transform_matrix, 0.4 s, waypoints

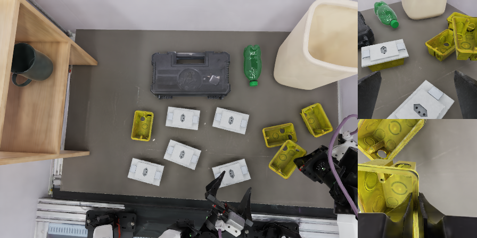R 271 -359 126, 41 -1 -91, -52 -82 -23, 7. L 197 -139 182, 87 -49 4, -49 -87 0, 88. Camera 314 -1 861, 11 6 -99, 4 -100 -6
right matrix: 0.748 -0.521 0.411 0.271 -0.569 -0.822 -0.005 -0.359 0.341 -0.230 -0.912 0.126; gripper: 0.007
left matrix: -0.036 -0.491 0.870 0.197 0.019 -0.871 -0.491 -0.139 0.999 -0.001 0.041 0.182; gripper: 0.088

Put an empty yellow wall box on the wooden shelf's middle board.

right matrix: 0.752 -0.498 0.431 0.288 -0.536 -0.843 -0.038 -0.258 0.382 -0.203 -0.901 0.164; gripper: 0.000
left matrix: -0.034 -0.491 0.870 0.197 0.017 -0.871 -0.491 -0.139 0.999 -0.002 0.038 0.182
